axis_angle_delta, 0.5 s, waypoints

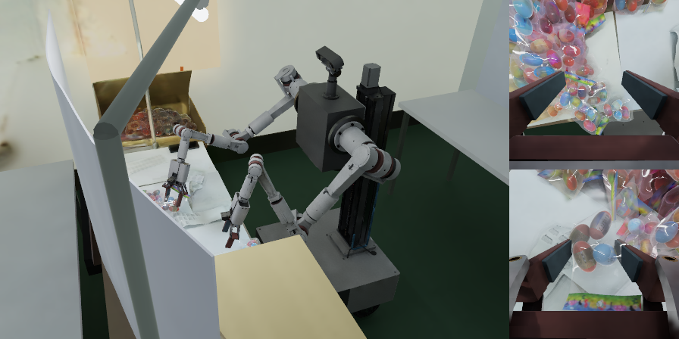R 731 -112 76, 34 27 -90, 63 -78 0, 60. L 597 286 166, 34 -5 -94, -15 -99 0, 78. Base. Camera 906 1478 1320, -28 -78 -56, -94 33 0

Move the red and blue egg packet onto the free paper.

right position: -6.2 18.3 0.5; rotation: 0.10 0.00 1.00 4.0; gripper: 4.2
left position: 0.0 0.0 0.0
base: 0.0 0.0 0.0
